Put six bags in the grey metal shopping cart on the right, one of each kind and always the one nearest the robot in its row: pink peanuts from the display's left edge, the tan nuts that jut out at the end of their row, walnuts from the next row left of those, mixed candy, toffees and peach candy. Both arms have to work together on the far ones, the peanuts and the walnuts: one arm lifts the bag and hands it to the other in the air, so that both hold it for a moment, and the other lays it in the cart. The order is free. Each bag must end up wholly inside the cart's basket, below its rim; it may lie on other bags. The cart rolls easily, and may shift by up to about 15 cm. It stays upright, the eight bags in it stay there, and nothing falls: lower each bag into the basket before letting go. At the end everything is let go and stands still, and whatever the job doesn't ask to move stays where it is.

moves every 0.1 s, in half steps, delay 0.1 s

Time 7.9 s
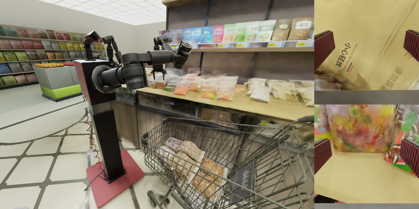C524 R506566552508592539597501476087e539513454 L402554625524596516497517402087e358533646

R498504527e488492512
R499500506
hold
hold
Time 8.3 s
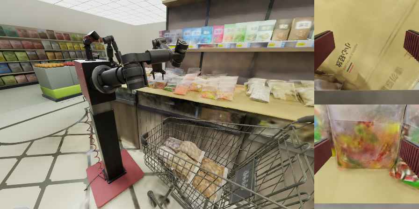C524 R505567559510591541597501474087e536511457 L402554625524596516497517402087e358533646

hold
R501512504
R501524506
R501528508
R501528508
R501524506
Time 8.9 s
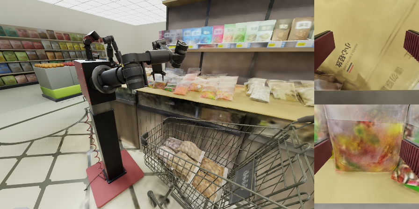C524 R506571560511591541597500474087e536513458 L402554625524596516497517402087e358533646

R501526506
R501528508
R501528508
R501530506
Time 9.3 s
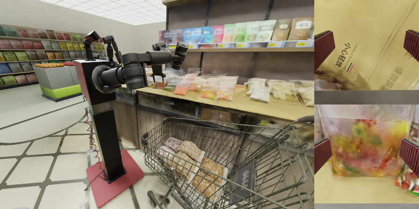C524 R506576562511591541596501474087e536516458 L402554625524596516497517402087e358533646

R501526506
R500514502500500500460
R500504500500500500460
R500500500500500500460
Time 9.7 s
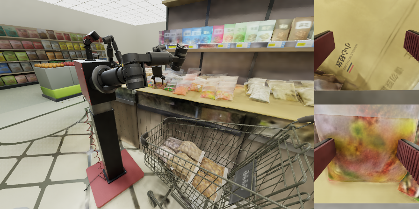C524 R506580563511591541596501474068e535518458 L402554625524596516497517402087e358533646

R500500500500500500460
R500500500500500498461
R498502500500500500469
R498502500500500500469
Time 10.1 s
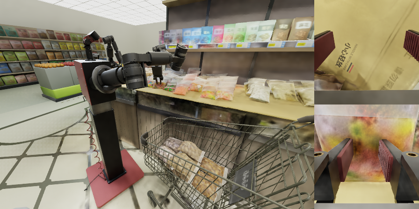C524 R506580563511590541596500473032e535517458 L402554625524596516497517402087e358533646

R500502500500500500469
R498462484
R497424468
R509418450
R519428435
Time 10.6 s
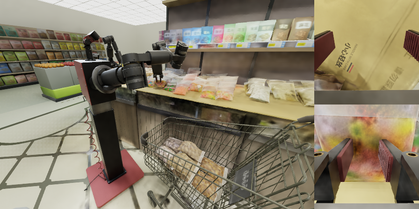C524 R506571558511591540596500473032e537513456 L402554625524596516497517402087e358533646

R528434425
R529436423
R527436423
R527436423
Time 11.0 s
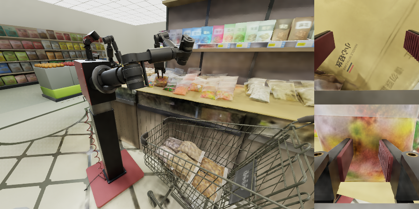C524 R511558542511591540596500474032e543506446 L402554625524596516497517402087e358533646

R516460455
R506486489
hold
hold
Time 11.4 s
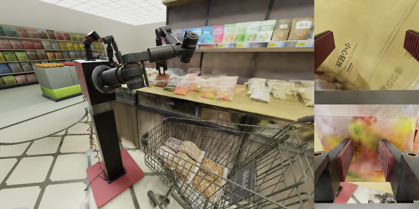C524 R514552534511591540596500473032e546502438 L402554625524596516497517402087e358533646

R509502495500502500490e503496493
R539504474495510497490e508486473
R581508446491522495490e515474447
R617512415489532495490e520466416
R645514382487542496490e522460388
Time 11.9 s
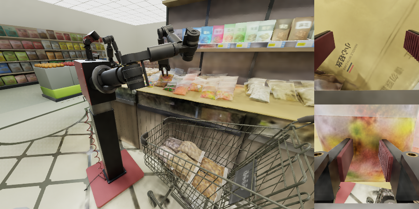C524 R524553527517592536593497464032e548499431 L402554625524596516497517402087e358533646

R658516350486550498490e517460366
R658518318486556504490e508466347
R644526291489564510490e498478331
R617538273490568518490e483492323
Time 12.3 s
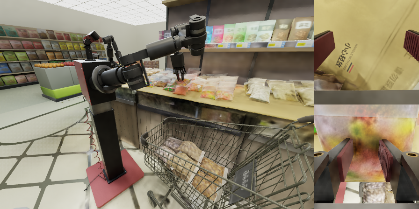C524 R556557494526595518573493432032e550492403 L402554625524596516497517402087e358533646

R583552264493568523490e468510323
R542564274496568529490e457528328
R506578289499566535490e447544340
R470584320503560538490e439556359
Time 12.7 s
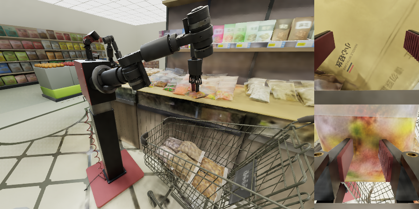C524 R570569447513599503532498405032e544495369 L402554625524596516497517402087e358533646

R448588350506554540490e438564376
R433580388507544537490e441566401
R434568419507536531490e447560425
R444550449505526523490e458546447
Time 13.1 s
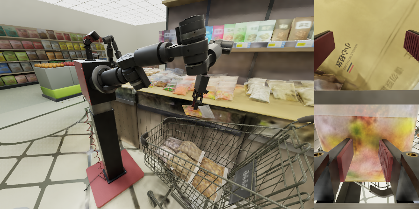C524 R559586418487599506496505400032e532506345 L402554625524596516497517402087e358533646

R464530473504514516490e473528469
R486512490503504506490e490512487
hold
hold
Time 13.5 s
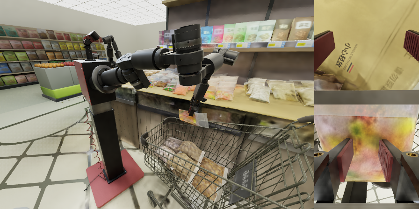C524 R553591413479597510486507401032e527512339 L402554625524596516497517402087e358533646

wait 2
R517516492502508498490e493508493
R559560463505524491490e472534472
R603622416506544485490e445568451
R616684362501556482490e421596443
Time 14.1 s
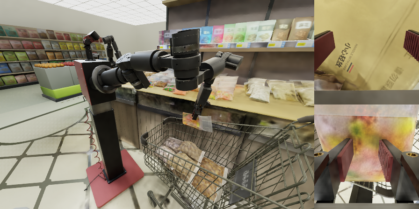C524 R565603406488598516471512405032e520520334 L402554625524596516497517402087e358533646

R585734320493556483490e405616447
R528760304486546488490e400624462
R469756325485534494490e404618479
R437714368486520498490e420594491
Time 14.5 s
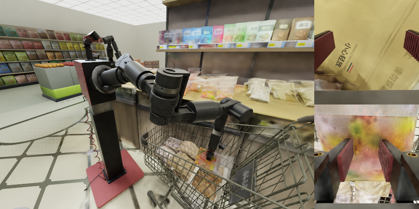C524 R575654367503600509442509419032e504540326 L402554625524596516497517402087e358533646

R438636422490510501490e449560499
R472554474e480524501
R495510497
hold
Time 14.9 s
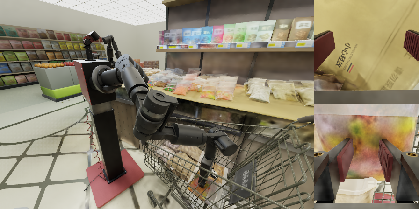C524 R567672357503600504439505421032e495550325 L402554625524596516497517402087e358533646

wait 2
R500512502
R500524500
R498528500
R498530500
